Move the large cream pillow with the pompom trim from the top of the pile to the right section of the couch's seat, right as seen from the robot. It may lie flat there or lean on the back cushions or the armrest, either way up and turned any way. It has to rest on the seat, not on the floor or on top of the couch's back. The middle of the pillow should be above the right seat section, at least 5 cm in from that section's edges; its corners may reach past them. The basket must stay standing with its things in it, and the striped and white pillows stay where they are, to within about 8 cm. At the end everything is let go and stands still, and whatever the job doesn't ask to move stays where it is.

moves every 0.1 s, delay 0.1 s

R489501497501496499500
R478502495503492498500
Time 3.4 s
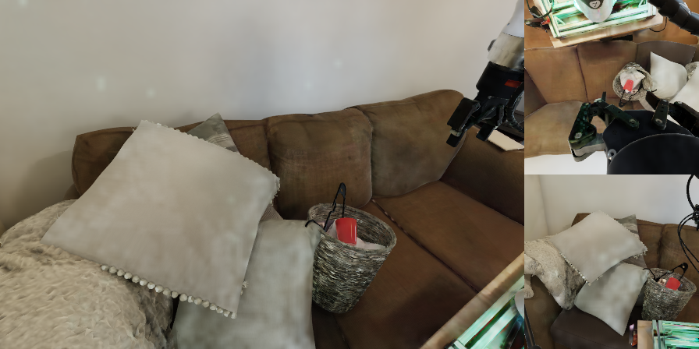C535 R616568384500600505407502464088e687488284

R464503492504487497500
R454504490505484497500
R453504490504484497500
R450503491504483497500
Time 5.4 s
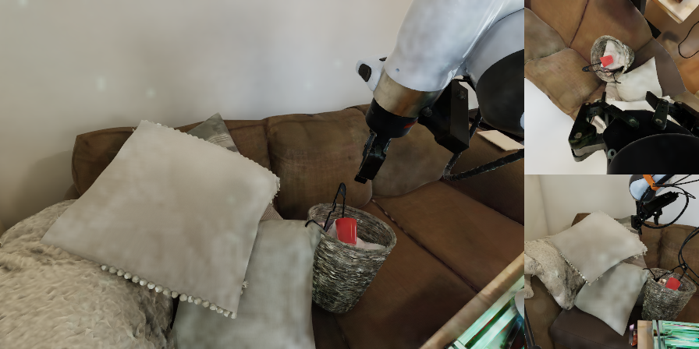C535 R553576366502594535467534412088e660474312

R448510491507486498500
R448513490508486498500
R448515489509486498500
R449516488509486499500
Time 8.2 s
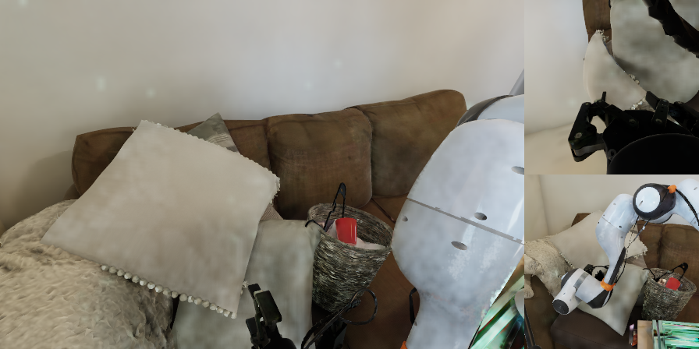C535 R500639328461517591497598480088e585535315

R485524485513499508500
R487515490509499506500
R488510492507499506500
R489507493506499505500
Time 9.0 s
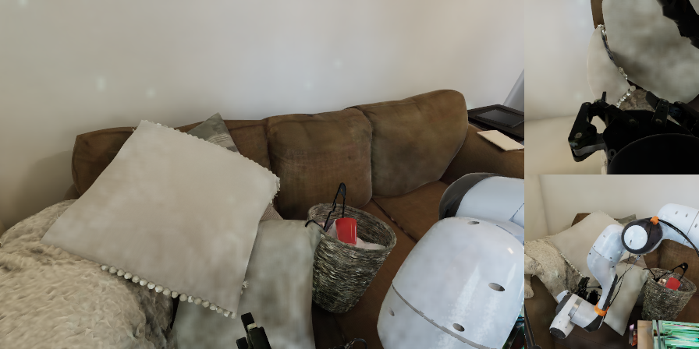C535 R497649322459502591490599494088e585555305

R492504493506498503500
R492503493506498503500
R493501494505499502500
R494498496504499502500
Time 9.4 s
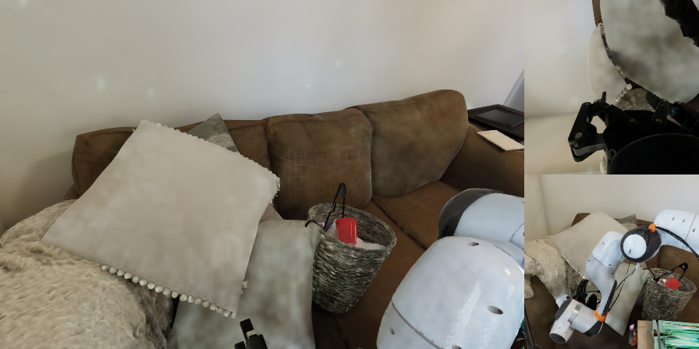C535 R496652321458498591488599496088e585560303

R494496497504499501500
R494495498503499501500
R494494498503499501500
R495495497503499500500
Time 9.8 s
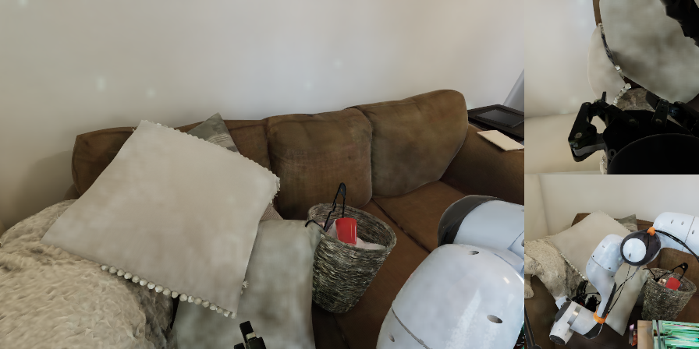C535 R496652321459497591487599497088e586562302

R496496497
R498498498
hold
hold
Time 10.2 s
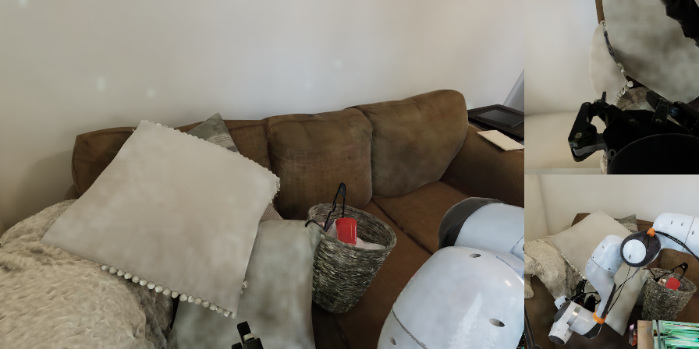C535 R495651320458495591487599500088e586563301

hold
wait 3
R496499509
R492498518
R488498527
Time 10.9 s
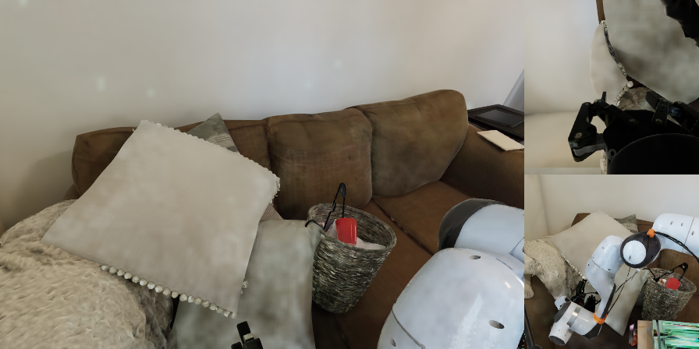C535 R494650321458494591487599501088e586563302

R485499533
R484499535
R484499535497500500500
R484498533
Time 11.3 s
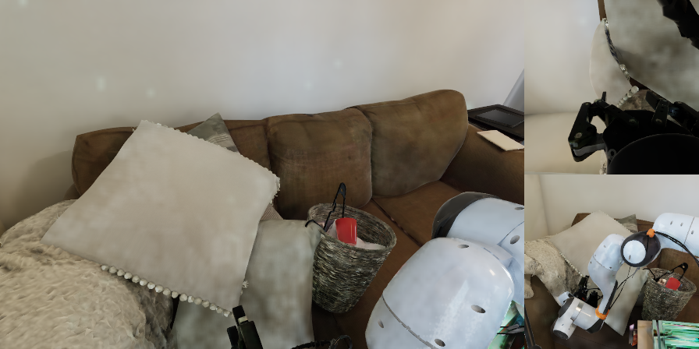C535 R490650331459492591486599502088e585563305

R485497530497500500500
R489497520497499499460
R493498511497499499460
R496499504497499499460
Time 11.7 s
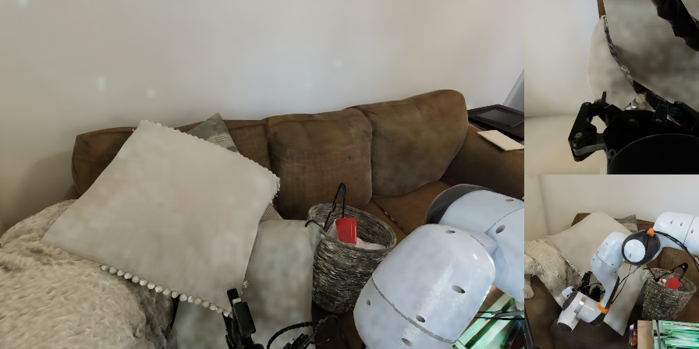C535 R487650339459492591485599502071e584563308

R498499500497499499460
R498499501497499499460
R498499501497499499460
R498499501497499499460
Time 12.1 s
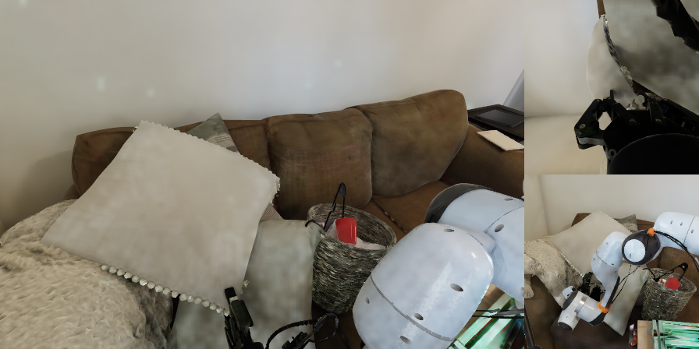C535 R487650339459492591485599502059e584563309

R498499501497499499490
R498499501497499499490
R498500501497499499490
R498500501497499499490
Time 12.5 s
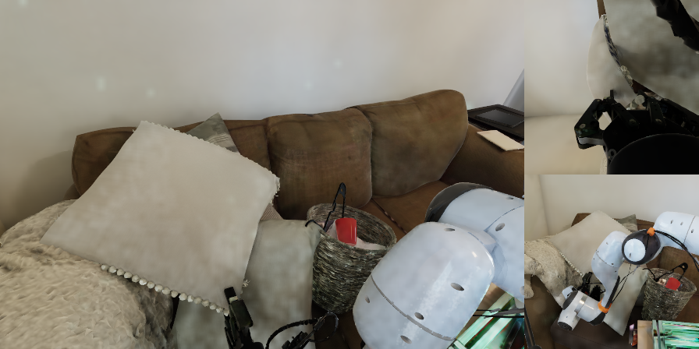C535 R487649338459492591485599502059e584563309

R498490501
R499479501498499498490
R499460500499500498490
R500443500500500497490
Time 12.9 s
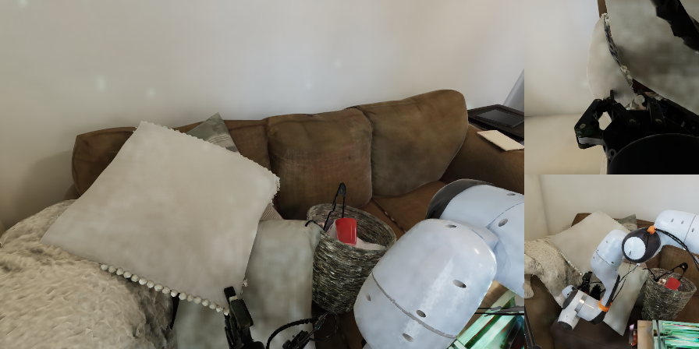C535 R487647338458493590486599502057e584558309

R500428502501501497490
R500418504503501498460
R501413506504502498460
R508416507504502497460
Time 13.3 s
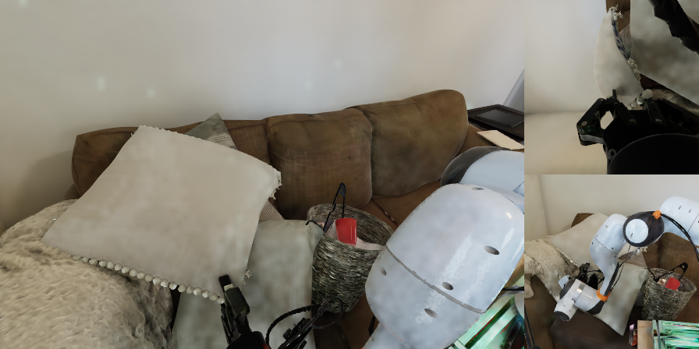C535 R484627336457492590488599503038e584543309

R513421506504503497463
R500500500500500500476
R500500500500500500477
R501512500501501501477
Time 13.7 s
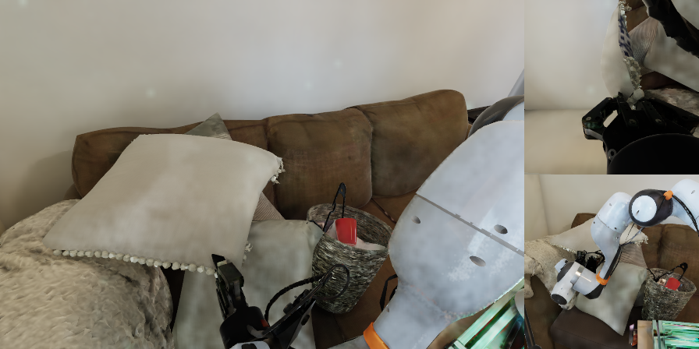C535 R483614336456493589491600503023e587531311

R501508499501501502478
R500506499
R500505499
R500505499
R501495499501502502490
R501484498502502501490
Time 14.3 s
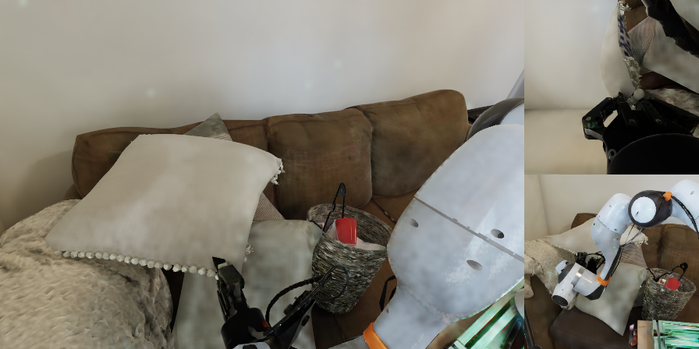C535 R483615336455493589491600504023e586531310

R502465498503503501490
R504446497504503500490
R505426497506504500490
R509412497506504500490
